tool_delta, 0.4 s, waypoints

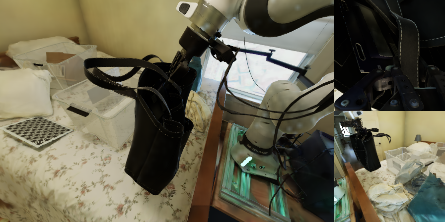R 16 206 407, -45 89 0, -1 -1 -100, 29. Camera 669, 4 62 78, 100 -6 0

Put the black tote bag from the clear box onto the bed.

R559545576497502495471
